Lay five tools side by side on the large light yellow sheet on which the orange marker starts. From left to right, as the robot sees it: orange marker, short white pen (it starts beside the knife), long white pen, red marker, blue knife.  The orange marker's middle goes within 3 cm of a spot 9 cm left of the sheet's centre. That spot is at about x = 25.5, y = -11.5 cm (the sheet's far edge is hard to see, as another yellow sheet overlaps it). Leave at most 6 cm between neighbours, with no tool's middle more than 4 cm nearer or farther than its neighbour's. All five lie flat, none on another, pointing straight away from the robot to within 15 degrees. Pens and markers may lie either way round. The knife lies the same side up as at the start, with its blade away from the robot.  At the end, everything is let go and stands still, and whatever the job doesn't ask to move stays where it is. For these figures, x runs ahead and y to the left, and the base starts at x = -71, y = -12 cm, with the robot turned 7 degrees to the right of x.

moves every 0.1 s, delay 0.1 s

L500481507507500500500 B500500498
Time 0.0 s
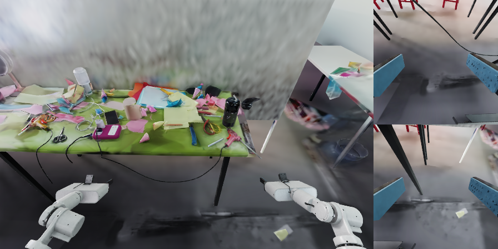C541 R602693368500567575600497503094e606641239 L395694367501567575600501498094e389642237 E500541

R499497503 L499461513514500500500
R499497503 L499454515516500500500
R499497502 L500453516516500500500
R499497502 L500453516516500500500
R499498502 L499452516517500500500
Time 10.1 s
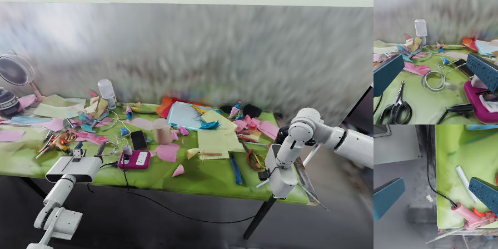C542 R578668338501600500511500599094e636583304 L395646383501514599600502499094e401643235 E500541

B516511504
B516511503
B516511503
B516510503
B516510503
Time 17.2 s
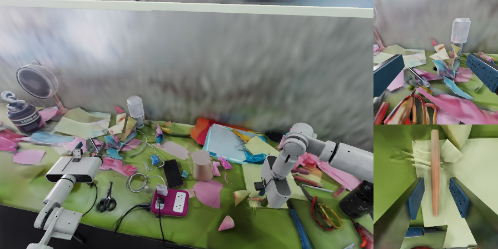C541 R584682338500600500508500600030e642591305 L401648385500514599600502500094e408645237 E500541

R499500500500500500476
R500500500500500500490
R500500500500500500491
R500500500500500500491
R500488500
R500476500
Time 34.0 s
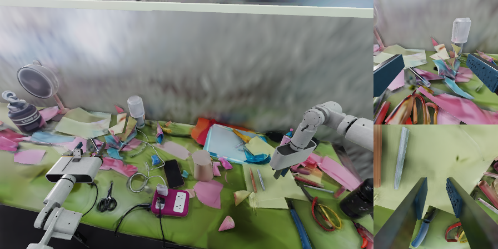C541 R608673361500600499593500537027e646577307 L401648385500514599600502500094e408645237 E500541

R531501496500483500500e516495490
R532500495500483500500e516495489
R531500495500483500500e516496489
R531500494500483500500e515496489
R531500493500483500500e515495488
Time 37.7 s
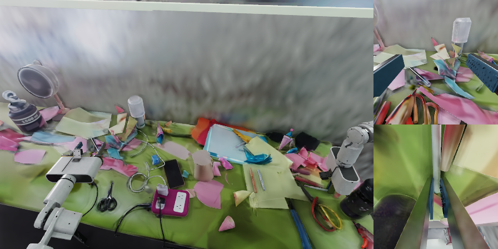C541 R660683349521598494527500596008e661573296 L401648385500514599600502500094e408645237 E500541

R500500500500500500493
R500500500500500500493
R500488500
R500476500
R479472501500508500493
R458471501500517500493
R451471502500518501493
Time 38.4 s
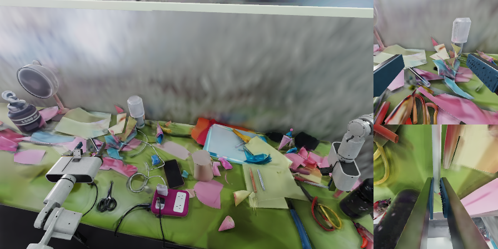C541 R654674348521597491536501593008e661570297 L402648385500514599600502500094e408645236 E500541

R451471502500518500493
R472483501500509500493
R493496501
hold
hold
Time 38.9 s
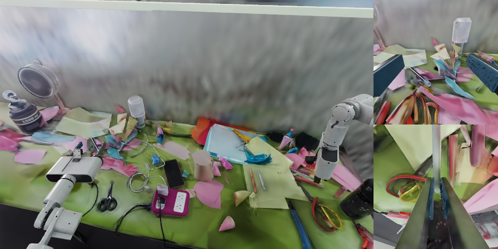C541 R638665350517598489553500585008e655566303 L401648385500514599600502500094e408645237 E500541

hold
R499500500500502500493e499501501
R494502501500505500493e496502503
R487503503501510500493e493504505
R480504504502515501493e491507506
R475506503502518501493e489508507
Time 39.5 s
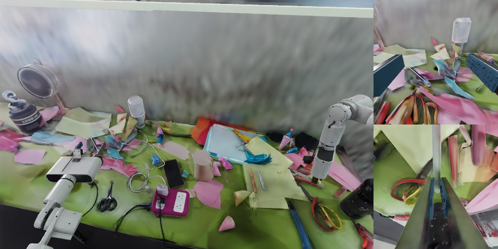C541 R635666351516598488563499578008e653568304 L401648385500514599600502500094e408645237 E500541

R472507503501520501493e486510509
R468507503501522501493e484511509
R466508501501524501493e483511509
R465508500500524501493e482512509
R464508499499524501493e481513509
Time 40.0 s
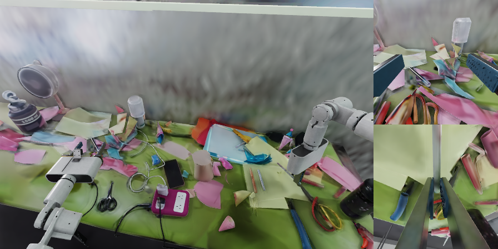C541 R619669352509598485589498545008e646573308 L401648385500514599600502500094e408645237 E500541

R465507498499523501493e482512507
R468507497498521500493e483511506
R472506496498519500493e484509506
R476504496498516500493e488507504
R483503497498511500493e490506503
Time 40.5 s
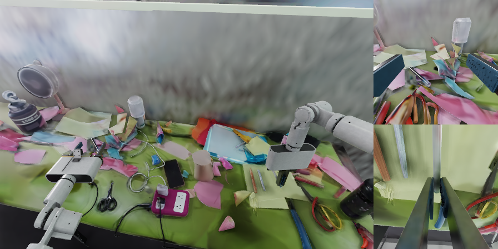C541 R602673351502598481600499505008e638578311 L401648385500514599600502500094e408645237 E500541

R489502498499506501493e495504501
R496501499e498502500
hold
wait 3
R499505501
R499509501500501499493
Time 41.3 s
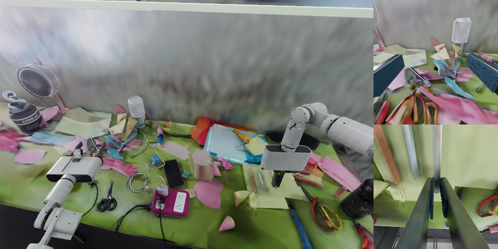C541 R598674350500598479600500497008e635580312 L401648385500514599600502500094e408645237 E500541

R499511500
R499511501
R500511501
R500511500
R500509499
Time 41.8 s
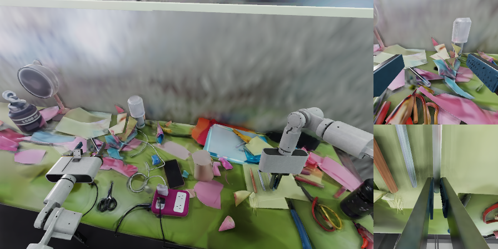C541 R598680351500598479600499496008e633583312 L401648385500514599600502500094e408645237 E500541

R500507500
R500504500500500500514
R499501500500500500513
R499500500500500500507
hold
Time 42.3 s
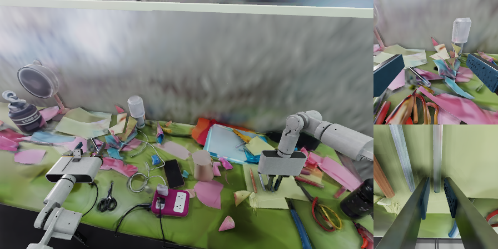C541 R598682351500598479600499496020e633583312 L401648385500514599600502500094e408645237 E500541

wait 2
R501479501508500500509
R501458501517500499509
R504473501511500499500
R503494501
hold
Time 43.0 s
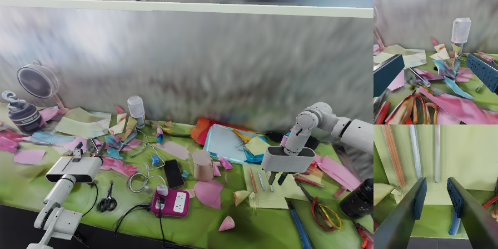C541 R598671351500600494600499495029e644578308 L402648385500514599600502500094e408645237 E500541

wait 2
Re500500500
R503501500500497501500e501500499
R506501502500494501500e503499498
R509500503500493500500e503498498
R512501503500491500500e505498497
